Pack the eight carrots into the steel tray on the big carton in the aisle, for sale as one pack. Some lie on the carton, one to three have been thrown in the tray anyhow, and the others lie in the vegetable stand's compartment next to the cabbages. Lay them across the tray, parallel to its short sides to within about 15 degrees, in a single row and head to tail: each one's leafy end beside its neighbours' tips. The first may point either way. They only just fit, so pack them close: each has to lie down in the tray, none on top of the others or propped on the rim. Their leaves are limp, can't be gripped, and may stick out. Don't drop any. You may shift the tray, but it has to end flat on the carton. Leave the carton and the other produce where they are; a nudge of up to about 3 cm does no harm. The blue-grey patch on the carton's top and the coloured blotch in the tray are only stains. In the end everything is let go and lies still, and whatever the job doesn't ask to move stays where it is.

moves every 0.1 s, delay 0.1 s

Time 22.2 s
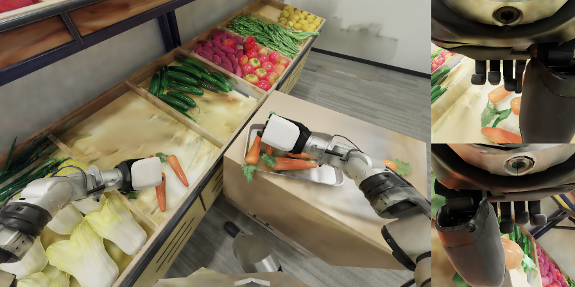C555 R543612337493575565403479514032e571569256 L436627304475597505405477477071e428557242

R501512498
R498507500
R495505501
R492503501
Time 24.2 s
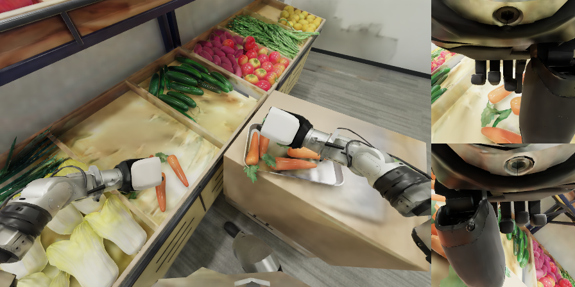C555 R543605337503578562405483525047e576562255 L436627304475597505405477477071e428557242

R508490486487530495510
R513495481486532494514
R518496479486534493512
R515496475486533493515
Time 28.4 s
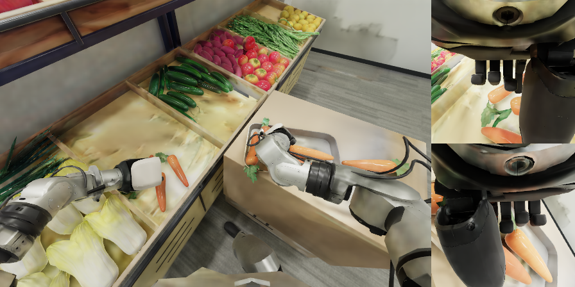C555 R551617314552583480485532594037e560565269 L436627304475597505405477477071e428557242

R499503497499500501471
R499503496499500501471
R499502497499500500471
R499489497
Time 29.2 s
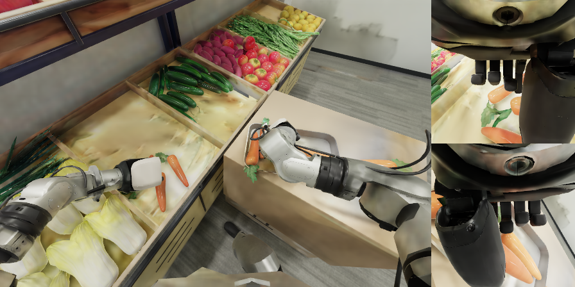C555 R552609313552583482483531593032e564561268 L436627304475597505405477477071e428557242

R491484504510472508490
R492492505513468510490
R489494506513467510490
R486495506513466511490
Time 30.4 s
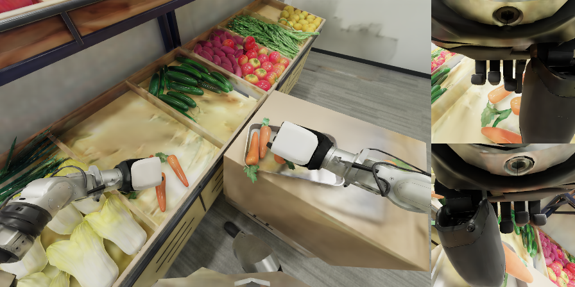C555 R546603317499584554405483526032e584546245 L436627304475597505405477477071e428557242

R504500503505488504490
R504498503503494503490
R505496504
R503495504
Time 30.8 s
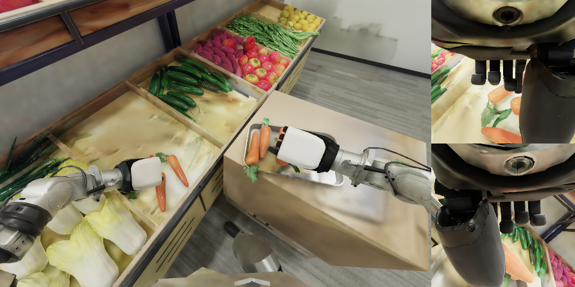C555 R546605317488582556403479510032e584549247 L436627304475597505405477477071e428557242

R502495504
R502495504
R502495503
R501496503
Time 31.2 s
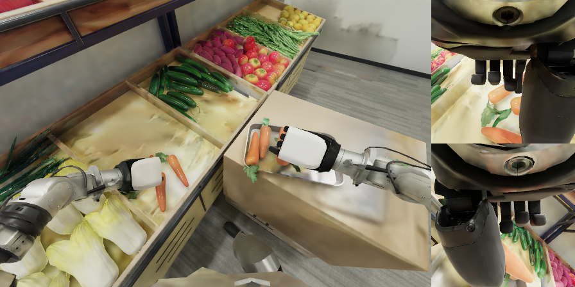C555 R547604317487582556403479509032e584549247 L436627304475597505405477477071e428557242

R501497502
R501498502
hold
hold
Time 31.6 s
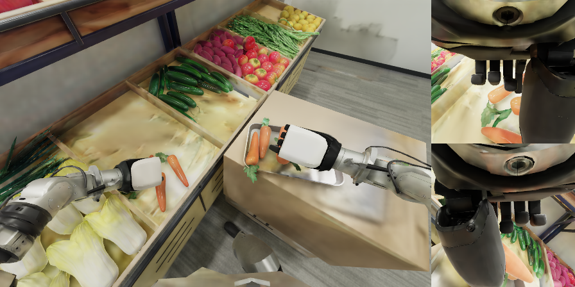C555 R547604318487581557403477510032e584549247 L436627304475597505405477477071e428557242

hold
hold
R496507504500499500490
R491514509500498499490
R491522509500497498490
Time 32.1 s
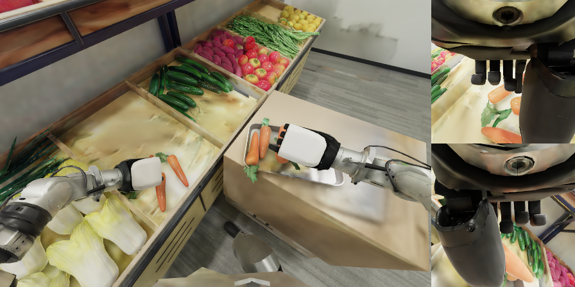C555 R546604319486581557403476510032e583550248 L436627304475597505405477477071e428557242

R495527506499497497490
R500526502499498497490
R500523500
R502516499
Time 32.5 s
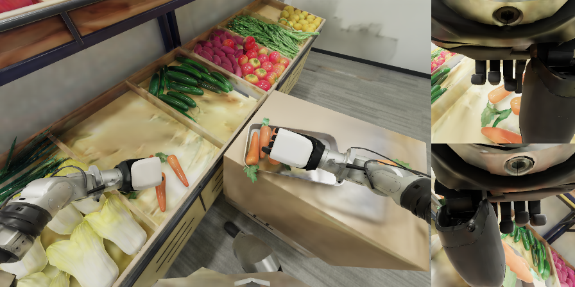C555 R544612322485581557403477508032e580556252 L436627304475597505405477477071e428557242

R501513498
R498510497
R495509497
R494508497
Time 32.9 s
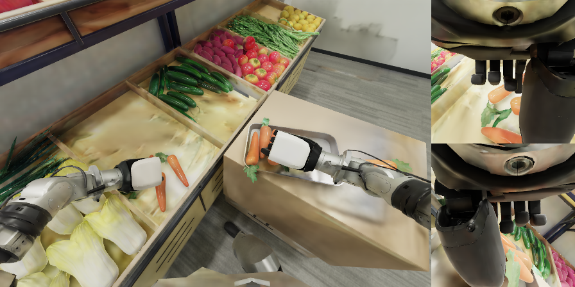C555 R543614323486581557403478507032e579558253 L436627304475597505405477477071e428557242

R494507498
R495506497
R496505496
R497503496499499500514
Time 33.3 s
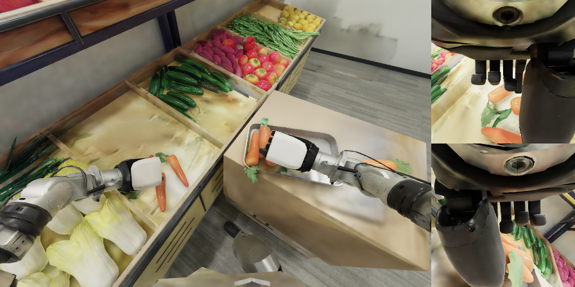C555 R542615323486581557403478508032e579558253 L436627304475597505405477477071e428557242

R498503496499499500514
R500501496499499500522
R502497495499499500516
R501491495499499500509
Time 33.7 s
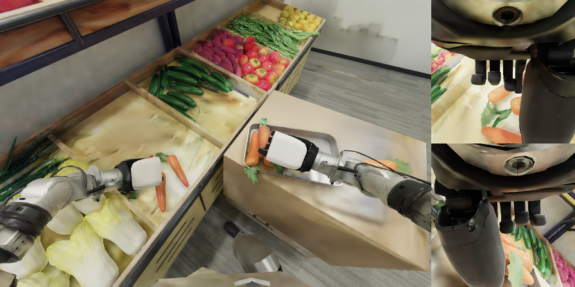C555 R543615323486581557403478508043e579558253 L436627304475597505405477477071e428557242

R498487496499499500505
R497480498499501501500
R498474499499502501500
R502476498496511503500
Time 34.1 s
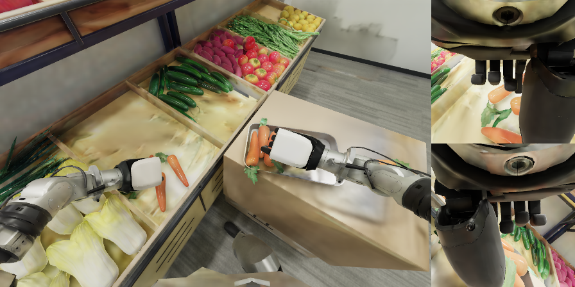C555 R544610322488581557403479508047e581554251 L436627304475597505405477477071e428557242

R506480498493520505500
R511487498491528506505
R511492498491530507505
R513495498491531507509
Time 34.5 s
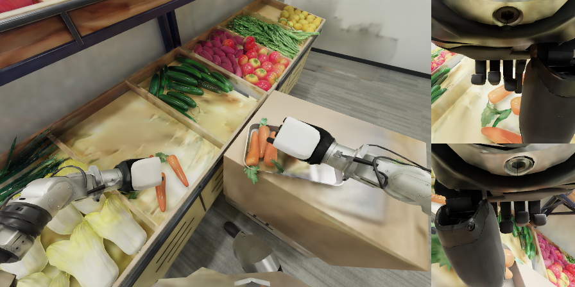C555 R548604321498585552409477534048e584549247 L436627304475597505405477477071e428557242

R516495498491532507508
R517495499491532506510
R518497498491532506509
R518498498491532506511e497516504
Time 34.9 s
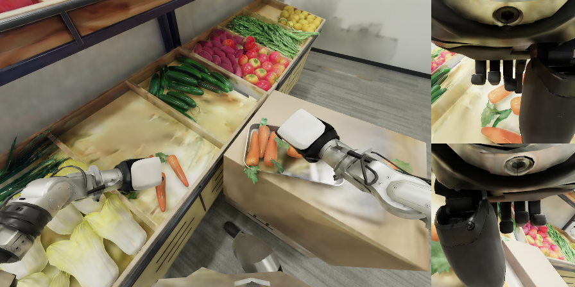C555 R553602320510591540431477569056e584549245 L436627304475597505405477477070e428557242

R518499498491533505509e494519508
R518498499491532505508
R521495501492532503506
R520497501493532504505
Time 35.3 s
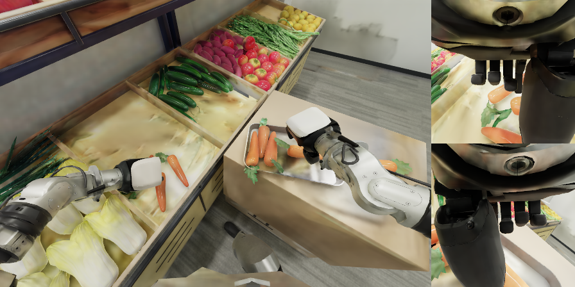C555 R559603319515597521466485593064e582554249 L436627304475597505405477477070e428557242

R524499500493533503500
R523501499493530502500
R523500500494528501500
R517499501496520500500
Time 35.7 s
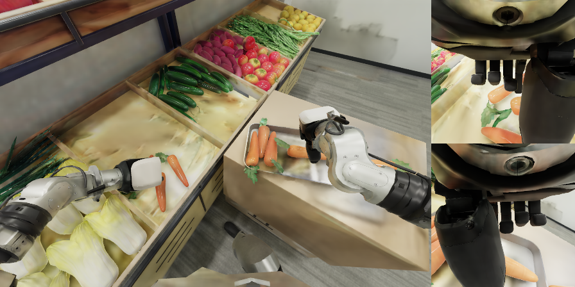C555 R565604319514599504503495600065e577557257 L436627304475597505405477477070e428557242

R514499501497514499500
R508498502500507498500
R504496504501502498500
R502496504502500497500
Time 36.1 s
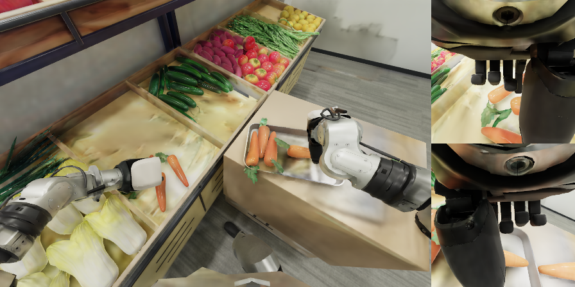C555 R568605318512599497520501598065e575557260 L436627304475597505405477477070e428557242

R502495504502499497500
R502495505503499497500
R502494505503499497500
R501495504502499498500
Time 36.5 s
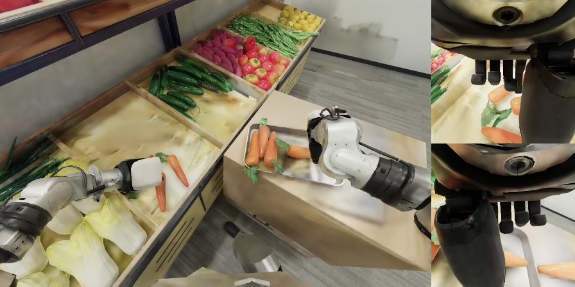C555 R568605318513599497521500598065e574557261 L436627304475597505405477477070e428557242

R500498502
hold
hold
hold
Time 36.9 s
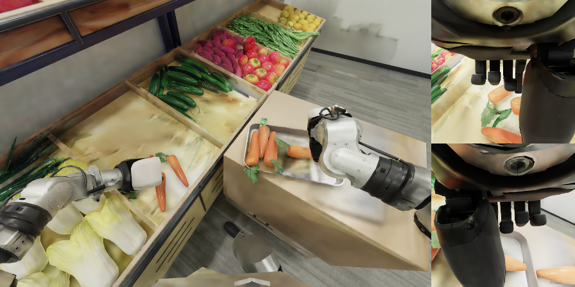C555 R569604319514599498520499598065e574557261 L436627304475597505405477477070e428557242

hold
R500507505500499500500
R501514511500498500500
R502520511500498500500
R504524507
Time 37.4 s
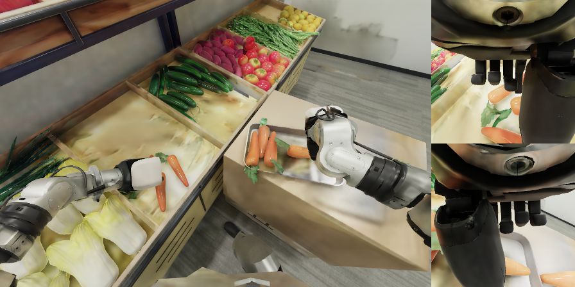C555 R569606322515599500518498598065e573559261 L436627304475597505405477477070e428557242

R503523504
R503522501
R502518499
R500516498
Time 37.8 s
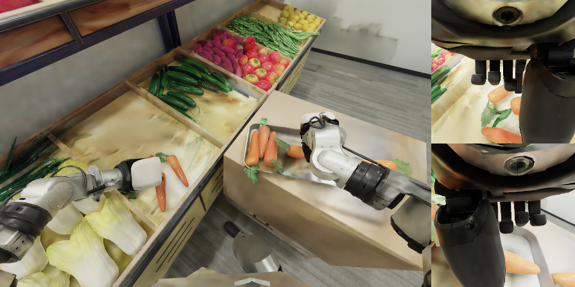C555 R569614324515599499517498599065e571563261 L436627304475597505405477477070e428557242

R501512499
R500510498
R500509498500500501468
R500509498500500501468
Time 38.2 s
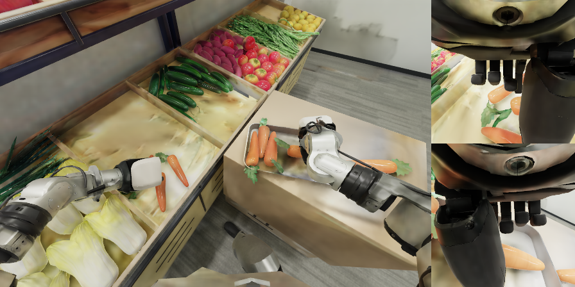C555 R569617324515599500517498599060e570565261 L436627304475597505405477477070e428557242

R500507498499500501487
R500506498
R499505497499500501463
R499503498499500501463
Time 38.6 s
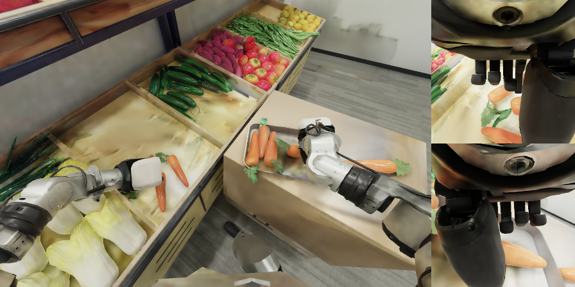C555 R570618324515599500517498599034e570566261 L436627304475597505405477477070e428557242

R499503498499500501474
R499503498499500501474
R500502498500500501474
R499487498
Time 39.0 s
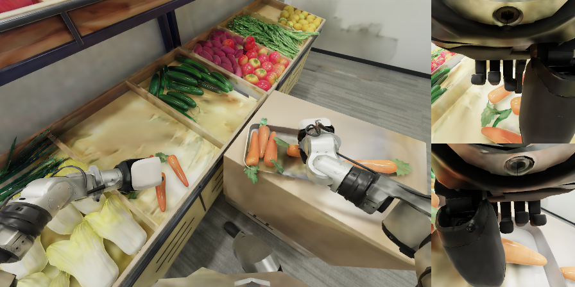C555 R569619324515599500517498599030e570565261 L436627304475597505405477477070e428557242

R499472498
R499462498499493500490
R499458499500486498490
R497471497500475498490
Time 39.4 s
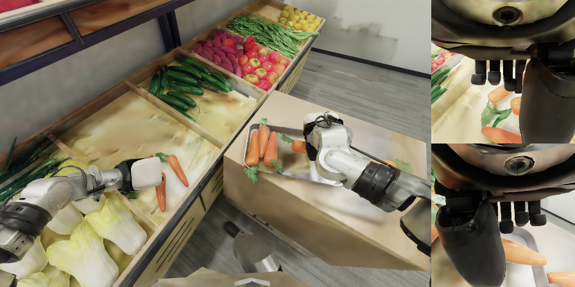C555 R571610322515599499514499599030e574560259 L436627304475597505405477477070e428557242

R494485496499467498490
R494494496498462498490
R493495497498460499490
R494496497499460500490
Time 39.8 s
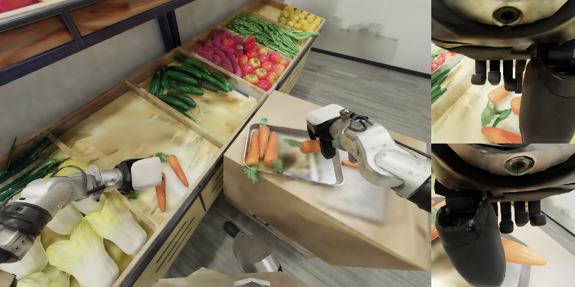C555 R573605320520598504477501597030e582551251 L436627304475597505405477477070e428557242

R496499495498462500490
R498500494498463500490
R502499493498463499490
R505500492498463497490
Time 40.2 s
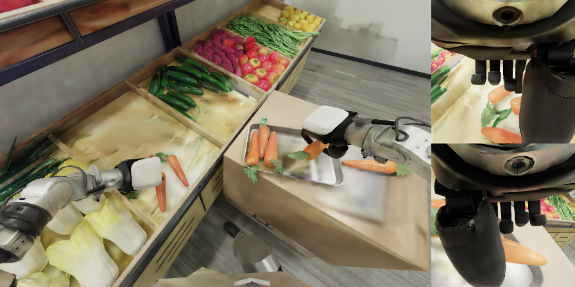C555 R572604319518598512434503575030e584545247 L436627304475597505405477477070e428557242

R507501491497464497490
R507503490496468498490
R508507486495472498490
R509503490497481499490
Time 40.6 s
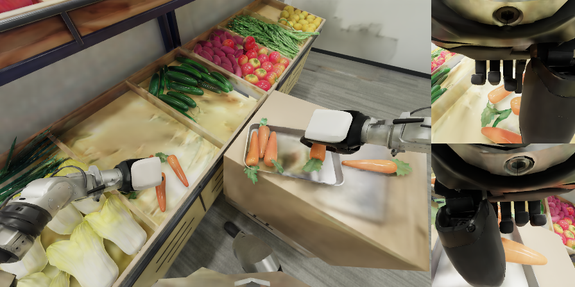C555 R573604318515597519408507539030e582544253 L436627304475597505405477477070e428557242

R508503492497487498490
R505502495498494499490
R503500498
hold
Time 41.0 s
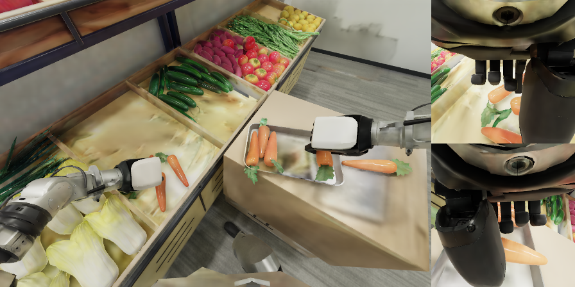C555 R575605315515597518403511523030e580544257 L436627304475597505405477477070e428557242

R499497502501502502490
R499497502501502502490
R499497502501502502490
R498497502501501503490
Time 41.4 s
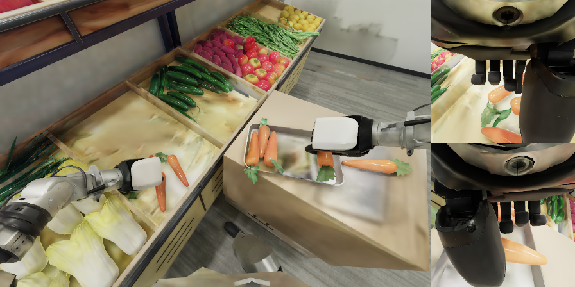C555 R575605315515597517403511523030e580544257 L436627304475597505405477477070e428557242

R499498501
hold
hold
hold
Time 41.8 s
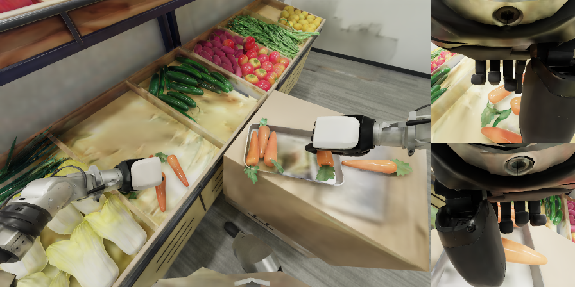C555 R575605315514597518403509524030e580544257 L436627304475597505405477477070e428557242

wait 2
R500508498504501503490
R501516495507503507490
R499523495507502507490
R497520502507501506490
R498517504505501503490
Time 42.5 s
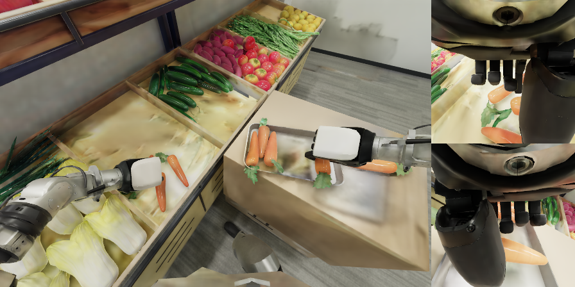C555 R575612312508597522404502526030e581547253 L436627304475597505405477477070e428557242

R501517502502501502490
R502513500
R503511499
R504507497
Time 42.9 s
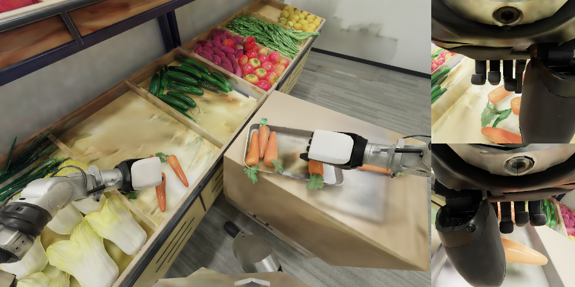C555 R574616314505596526404497527030e580551254 L436627304475597505405477477070e428557242

R502505497
R502504496499500499514
R503504496499500499514
R502500496499500499530
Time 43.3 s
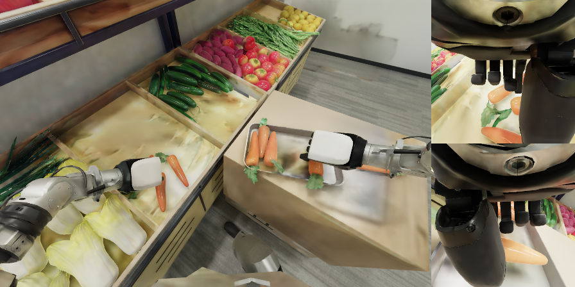C555 R574617314505596526404498527031e580551255 L436627304475597505405477477070e428557242

R502496497499500499522
R500491497499500499511
R499487498
R499477500
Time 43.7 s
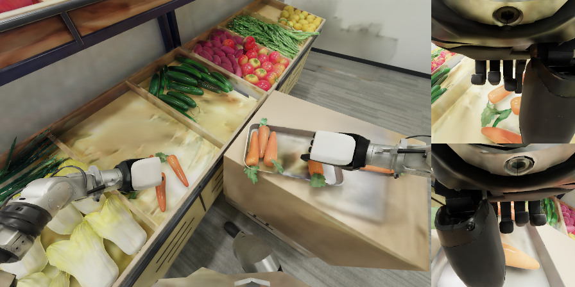C555 R576615313507596526404500527050e581550253 L436627304475597505405477477070e428557242

R499470500500502501500
R507471498501511499500
R517474497502520497500
R517480499505526498506
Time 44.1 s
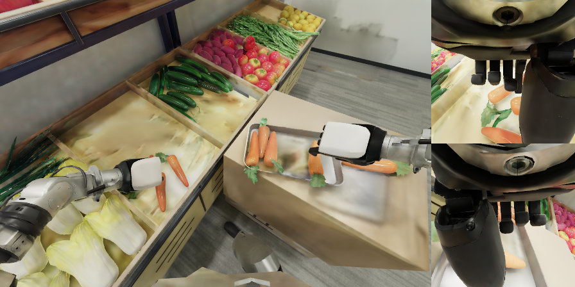C555 R579606312512596525407503535050e583544249 L436627304475597505405477477070e428557242

R520486501506530497506
R522490502507533497509
R525492502507534496508
R529492503508535495509
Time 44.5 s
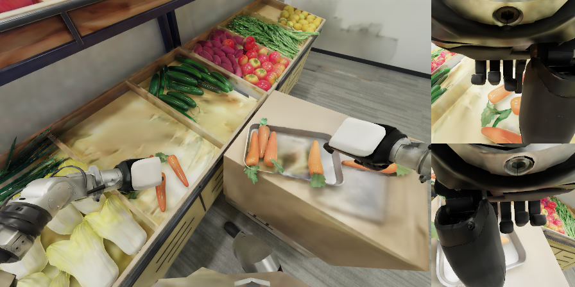C555 R588603310527594522425506566055e585538239 L436627304475597505405477477070e428557242

R532496500507535494507
R534498498506535494508
R537501494504535493507
R537501496505535493505
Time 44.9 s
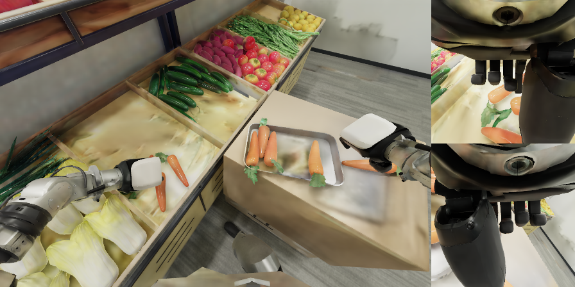C555 R598602310540590514459504591061e585537238 L436627304475597505405477477070e428557242

R538502494505535492500
R538498496505532491500
R535498497505529491500e495531513
R531494498504522491500e495524510
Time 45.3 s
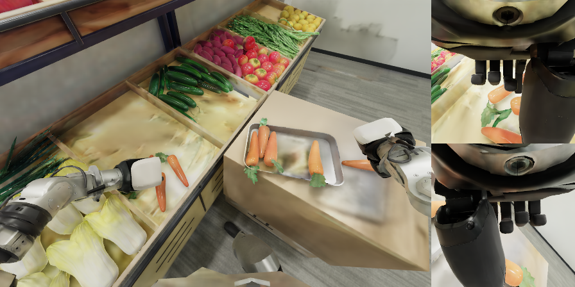C555 R608606308547588498499502600062e585546242 L436627304475597505405477477070e428557242

R524491500504515492500
R516490500503508493500
R510491502502503495500
R506492503502500496500
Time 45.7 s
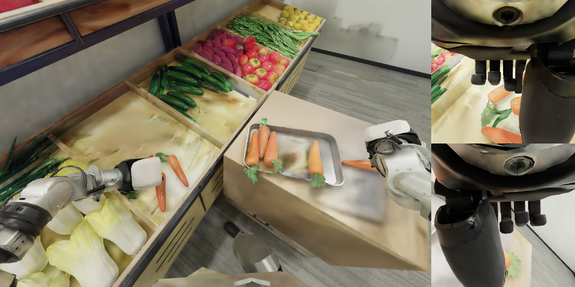C555 R614607306550586491517500599062e584552245 L436627304475597505405477477070e428557242

R504494503501499497500
R503493504501499497500
R503494503501499497500
R502494503501499497500
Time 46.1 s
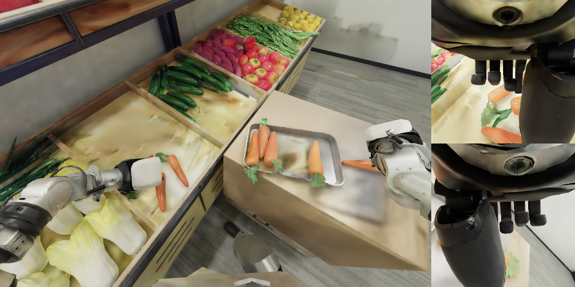C555 R614606307551586491518500598062e584552245 L436627304475597505405477477070e428557242

R501496502
hold
hold
hold
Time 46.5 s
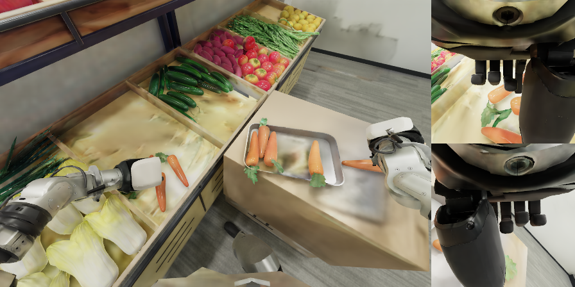C555 R615605307553585492517499599062e583553245 L436627304475597505405477477070e428557242

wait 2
R501508504500502500500
R502515509500503500500
R505519509500504499500
R507520506499503498500
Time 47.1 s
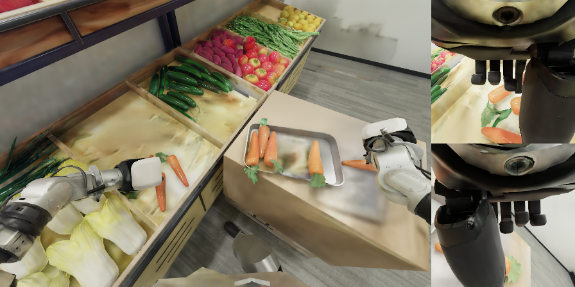C555 R614608309552585492519498598062e582556247 L436627304475597505405477477070e428557242

R505520503
R505517501
R503514500
R500515500
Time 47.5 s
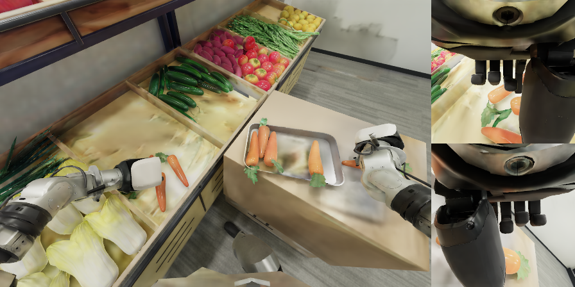C555 R616615311552585490522498598062e579561250 L436627304475597505405477477070e428557242

R500512499
R500510498
R500509498499499500469
R499510499499499500469
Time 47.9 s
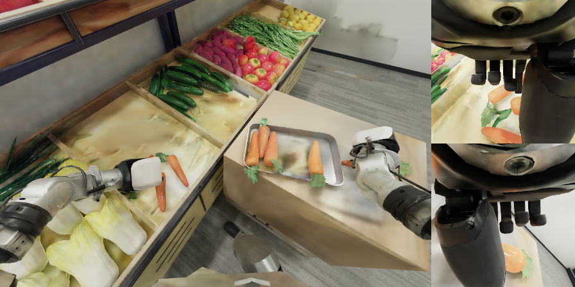C555 R616618311553585491522497598057e578563251 L436627304475597505405477477070e428557242

R499508498499500501487
R499507498
R499505498499499501465
R499504498499500500465
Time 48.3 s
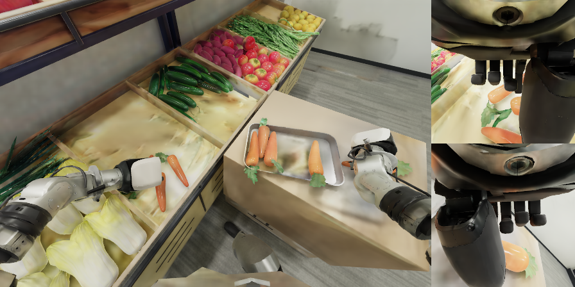C555 R616619311553585491522497598034e577564251 L436627304475597505405477477070e428557242

R498504499499499501472
R499503499499500500472
R498503499499499501472
R499489499
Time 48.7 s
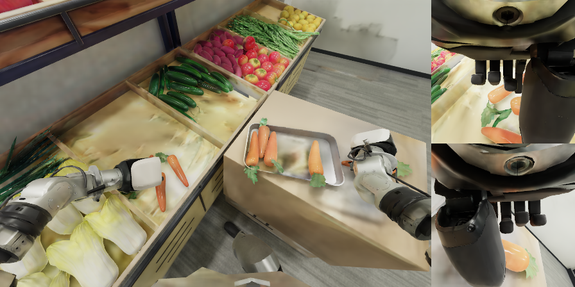C555 R616620311552585491521498598031e578563251 L436627304475597505405477477070e428557242

R499475500
R490463501500495501490
R481458506501489503490
R468467510504479505490
